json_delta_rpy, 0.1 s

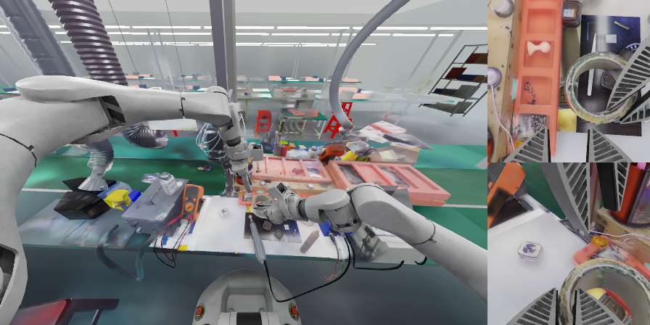R 414 -38 127, 49 51 -71, 72 -70 0, 16. L 486 -6 185, -1 -26 -97, -100 2 0, 37. Base. Camera 51 25 655, 80 -1 -60, 0 -100 1

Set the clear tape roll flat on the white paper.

{"right": {"position": {"x": -1.0, "y": 3.3, "z": -0.2}, "rotation": {"roll": 0.1, "pitch": 0.1, "yaw": 0.5}, "grip": 0.00}, "left": {"grip": 0.32}}
